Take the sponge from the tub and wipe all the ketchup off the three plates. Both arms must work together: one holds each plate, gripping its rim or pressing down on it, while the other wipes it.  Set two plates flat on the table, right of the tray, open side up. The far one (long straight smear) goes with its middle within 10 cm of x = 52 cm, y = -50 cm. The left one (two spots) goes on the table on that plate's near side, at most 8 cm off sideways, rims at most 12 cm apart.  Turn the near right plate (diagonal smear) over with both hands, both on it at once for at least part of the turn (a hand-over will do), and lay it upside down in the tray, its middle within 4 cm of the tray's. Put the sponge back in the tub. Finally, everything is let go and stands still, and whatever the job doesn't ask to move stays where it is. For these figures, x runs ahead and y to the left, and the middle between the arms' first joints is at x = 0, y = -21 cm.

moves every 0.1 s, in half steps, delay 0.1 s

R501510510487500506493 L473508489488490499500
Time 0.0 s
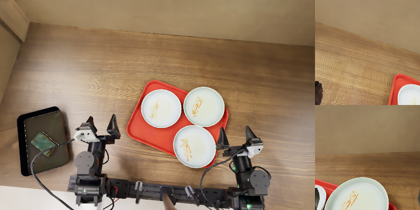C572 R568683289494504600599511506093 L449688300505513599595468500094

R502522518473500509493 L443516480478482498500
R500514518475500509500 L448492482488484499500
R500490518481500510492 L455486479488490499500
R500484522479500512492 L453490477482492500500
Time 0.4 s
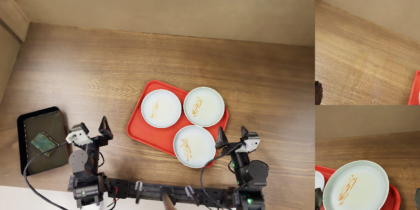C572 R568691291493521598599516504085 L439694297491526596593467518094

R500486522481500510500 L460486482486494502500
R500492522477500513493 L462482484486496504500
R501496524475500513493 L456482481482494504500
R501490524481500512500 L460480484484494504500
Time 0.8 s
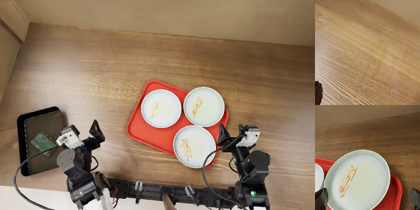C572 R568694293492536593598521500075 L429698292482541590589467533094

R501492526479498512492 L454480487485494506500
R499496528475498513492 L444484484481492508500
R499490526481498512500 L450484485483492508500
R497490528481498512493 L446486486483492508500
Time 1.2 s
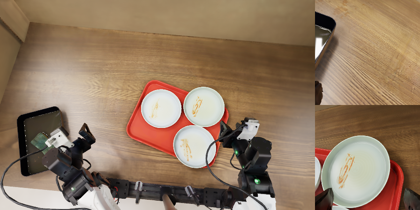C572 R568698296490552585596527495066 L420701288475554580583470546094

R499494530475500513493 L436486485479488508500
R499486530483500510500 L442484488483490508500
R502492532481500512492 L436488485479488510500
R502498532475500513492 L423490478475482511500
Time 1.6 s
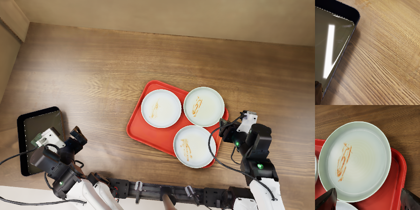C572 R568702299487566574594531489058 L412703285470564571579475556094

R500490532483500512500 L430488482479484510500
R500492534483498512493 L423488478477482511500
R500498534477498513493 L417488477475480511500
R502496534481498512500 L424484482477482513500
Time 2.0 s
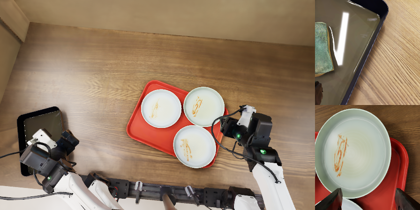C572 R568705301483577562592534483048 L403706281466574558573482566094

R500496536479500512492 L426486482479484512500
R500498536477500513492 L428484482481484512500
R500496536481500512500 L436480487485486512500
R502496534485500510493 L443480490487488513500
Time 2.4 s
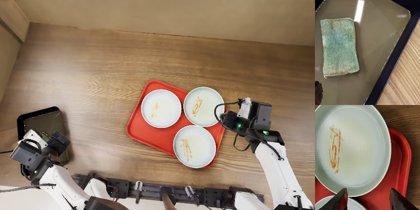C572 R568708304478585547590536477040 L395709277462582544567491574094

R501494530487500510493 L447480492489490511500
R501496530489500509500 L447480492489490511500
R501496528491500509500 L451478493491492511500
R501494526493500507500 L455478497493492511500
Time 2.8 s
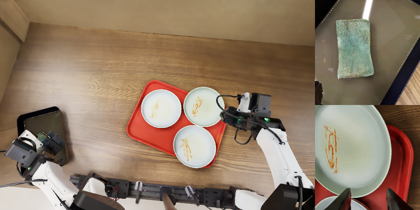C572 R569710306475589537589537472033 L390710275460584536563496578094

R501490524497500506500 L462476500495496511500
R501492524495500507494 L468474502499496510500
R501496524491500507494 L472472505501498510500
R501500528489500507500 L476474505501498510500
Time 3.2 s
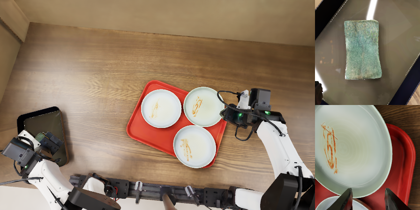C572 R568711308473591531588537470029 L388711274459585533561499579094

R503498526493500507500 L477474507501500510500
R502492522 L477474507501500510500
R502490518 L483480506501500508500
R500488516 L488488503
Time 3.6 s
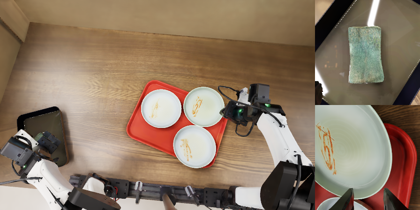C572 R569712309471592526587537467028 L386709275457584533561501579094

R500488516 L496496500
R502490516
R501492512
R501496506
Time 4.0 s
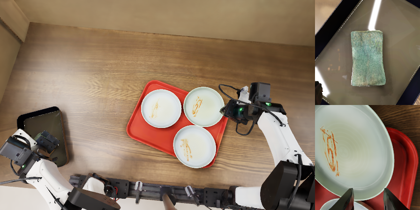C572 R569711310470592527587538468028 L385708275456584532561502579094

hold
hold
hold
hold
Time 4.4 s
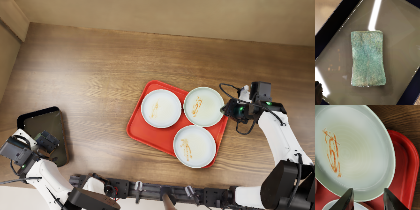C572 R569711311470591527586538468028 L385708275455583532561502579094

hold
R516520500 L489526507502496500500
R532540498502498500500 L479554514502494500500
R540552496 L485582512497490494500
R525558485 L502606502494490487500
R509560477496494502500 L508612501494492485500
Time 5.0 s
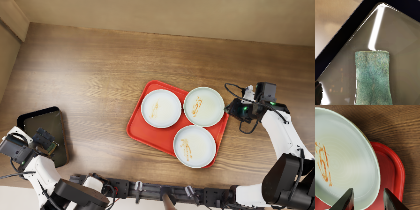C572 R575715313470591530586539467028 L377712279449579534559503581094

R492564485496494502500 L508602503494496485500
R481568492 L511592505494498485500
R471560493496496502500 L514574502494498487500
R467550490494498503500 L520564498495498489500
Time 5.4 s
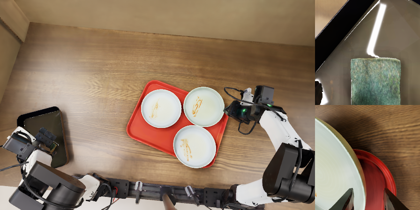C572 R576723314470590531586540468028 L373724281450580532557503582094

R468532487494498503500 L524544495497498490500
R476524485492500503500 L527536491497498490500
R484518482494500501500 L531530490497498488500
R486518481 L531530490497498488500
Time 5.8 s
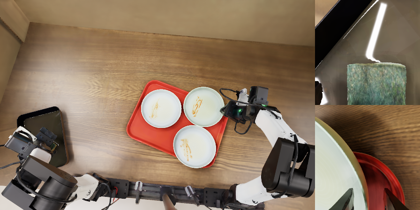C572 R574726315469590530586540469028 L372727282450580532557503582094

R486516481 L531530490495498489500
R486516481 L531530490495500489500
R490512487 L527526491497500490500
R495506494 L517516492497500494500
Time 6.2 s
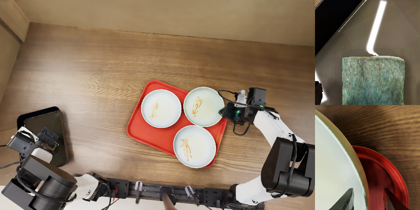C572 R572728313469591529586540469028 L374729281452582531557502582094

L510508497
L504502500
R502500498500502500472 L504502500500500498460
R502500500500500500472 L502502500500500500460
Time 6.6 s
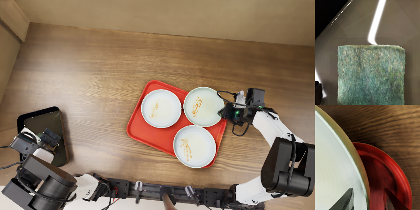C572 R571728313468591528586540468018 L376730281453583530557502582084

R502498500500500500491 L500500500500500500464
L500500500500500500482
L498498500500500500488
L498500500500500500492
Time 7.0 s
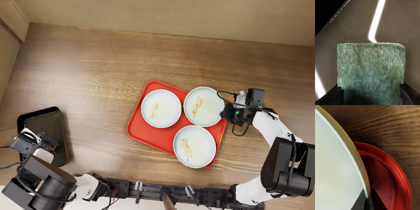C572 R571728313468591528586540468003 L376730280454583530557502582045

L498498500500500500492
L498498500500500500492
L498498500
L498498500
L498474502
L498448502
L492418505
L481394512507500509490
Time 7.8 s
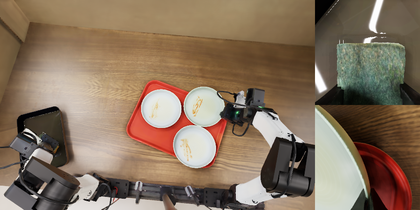C572 R571728313468591528586540468003 L379729278459587527557501582045

L466372522510500517490
L464390522512500519490
L499424528512506517490
L536456530510512513490
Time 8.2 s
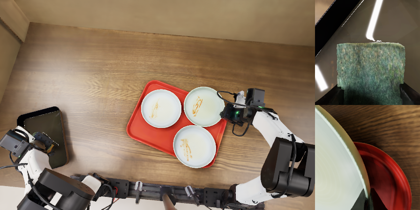C572 R571728313469591528586540468003 L379717279458586528557501582045

L560468532509518509490
L575484522507518505490
L579490521504518504490
L577490522505516506490
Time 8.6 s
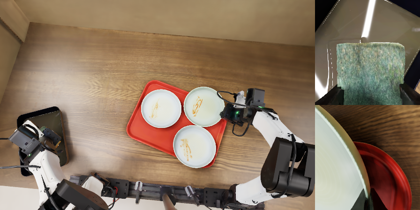C572 R571728313468591528586540468003 L389713284459584536566501575045

L575488522507514505490
L575490520507514505490
L572490518507512505490
L574492518506512503490
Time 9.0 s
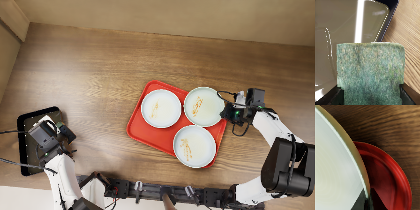C572 R571728313468591528586540468003 L404713289463583542575500566045

L574492518504512504490
L570492518506510503490
L568492518506510503490
L568494517506508503490
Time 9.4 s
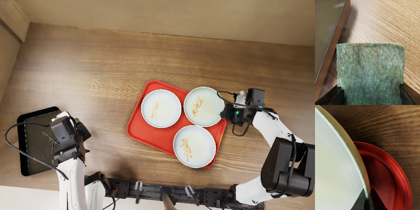C572 R571728313468591528586540468003 L418712293468582547583500555045

L568494517506508503490
L568494517506508503490
L568494517506508503490
L566494517506506503490
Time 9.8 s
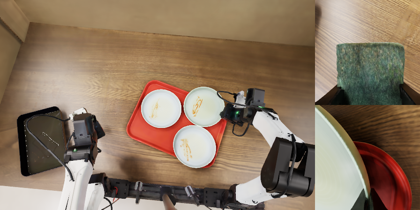C572 R571728313468591528586540469003 L433712296474581552590500544045

L565494519506506503490
L565492521508506503490
L559484528510504503490
L539478528512500503490
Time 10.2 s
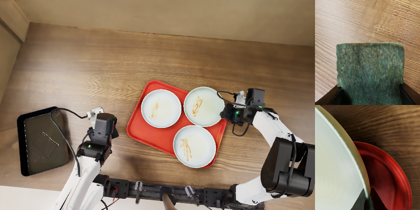C572 R571728313468591528586540469003 L446715297479582553594502534045

L534470532514498500490
L534464536516500500490
L536464538516502498490
L530468535516502498490
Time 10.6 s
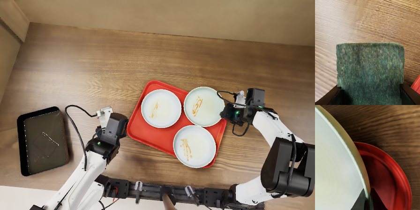C572 R571728313468591528586540469003 L453716298480582554595503530045

L526468531514500498490
L521468530514500498490
L521468530514500498490
L519468530514500498490
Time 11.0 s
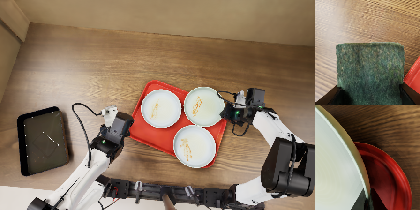C572 R571728313468591528586540469003 L456716300482581555596503528045

L521468530514500498490
L519468530514500498490
L515470528512498499490
L509470527512498499490
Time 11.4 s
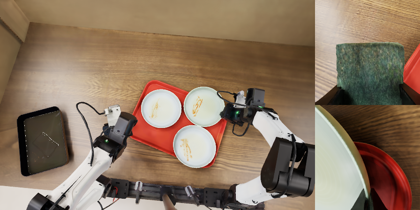C572 R571728313468591528586540469003 L459715300482581556597503526045

L507470525512496499490
L507468523512498497490
L507468525512498497490
L507470523512498497490
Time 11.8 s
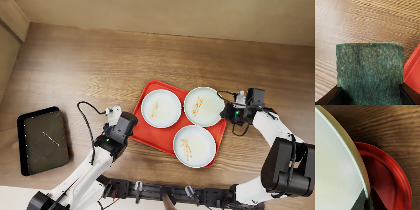C572 R571728313468591528586540469003 L459715301482581556596503526045

L504476520510498499490
L499484510506498499490
L499490506
L500494504
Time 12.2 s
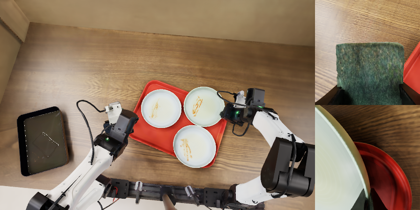C572 R571728313468591528586540469003 L460712303482579559596501527045

L500496502
L500496502
hold
hold
hold
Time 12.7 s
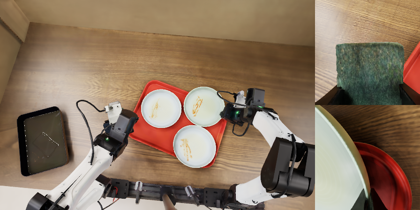C572 R571728313468591528586540469003 L460712304482578559596501527045

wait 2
L529500507502506500490
L558500514502514500490
L578502517502518502490
L580510515498518504490
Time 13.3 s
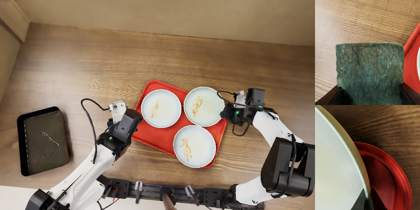C572 R571728313468591528586540469003 L466710306487577563598499522045

L580512513498518504490
L576512516498518504490
L578512515498518504490
L580512515499520506490
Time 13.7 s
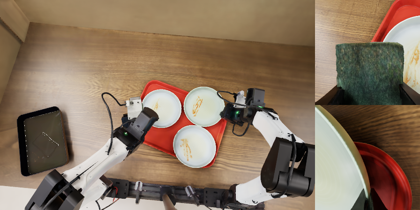C572 R571728313468591528586540469003 L480710309493576565599499511045

L580512513499520506490
L578514513499520506490
L580516513499522508490
L578516513499522508490
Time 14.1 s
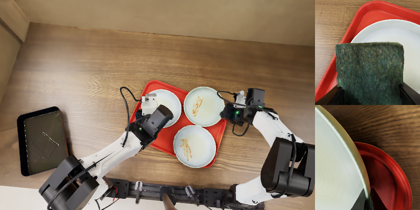C572 R571728313468591528586540469003 L494710313500575566600498501045

L580516511499524510490
L582518511499524510490
L582518511499526510490
L582520511497526510490
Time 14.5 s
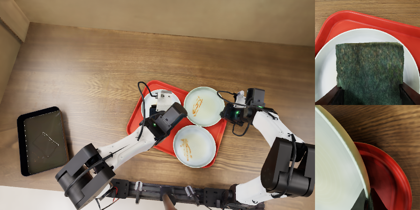C572 R571728313468591528586540469003 L508709317507573568600499491045

L584522511497526510490
L585524509497528508490
L585526507497530508490
L587528506497530508490
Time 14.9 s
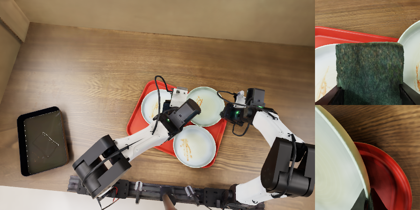C572 R571728313468591528586540469003 L522709321513572568598500481045

L587528506497530510490
L587538502497528510490
L585546501495526511490
L572570494495522509490
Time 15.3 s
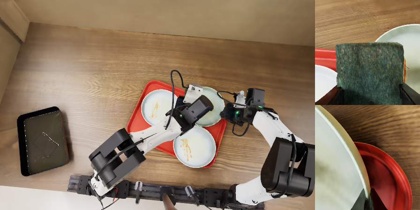C572 R571728313468591528586540469003 L536709325520571568596501471045

L559588489495516509490
L537600486493512511490
L523600487493510511490
L511584491493508509490
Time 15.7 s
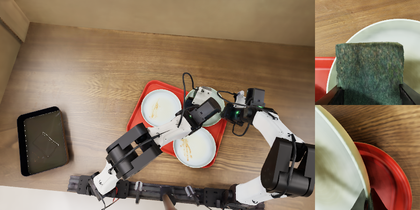C572 R571728313468591528586540469003 L545719325523571567594502466045

L505572493495506507490
L516550514495506507490
L524536536493506509490
L528528531493508509490
